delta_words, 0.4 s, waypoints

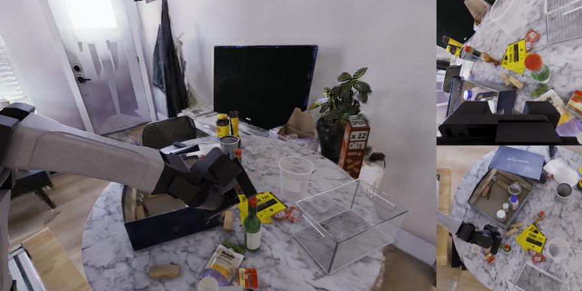R -48 415 439, 26 71 65, 39 54 -74, 20. Camera 554, -3 45 89, 100 6 0

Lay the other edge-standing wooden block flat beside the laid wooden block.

R right 42 up 6 away 64 tipnear 6 ccw 14 tipright 6 open 1
